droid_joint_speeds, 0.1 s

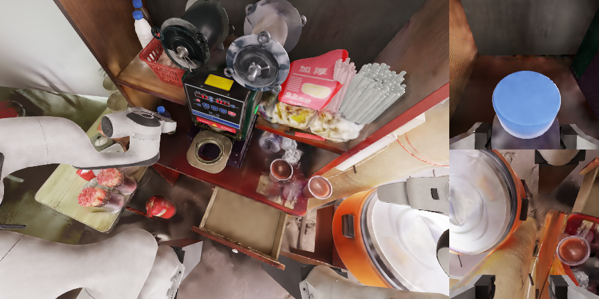R joints 16 -65 -26 -166 -34 110 -123, 276 -391 511, 17 -14 -98, 1 99 -14, 45. L joints -106 -51 112 -133 -42 197 140, 589 413 302, 66 -26 -70, -33 -94 3, 52. Camera 138 82 991, 42 4 -91, 11 -99 0

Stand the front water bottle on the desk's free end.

[0.00, 0.00, 0.00, 0.00, 0.00, 0.00, 0.00, 0.41, 0.01, -0.14, 0.01, 0.01, 0.08, 0.08, 0.02, 0.38]
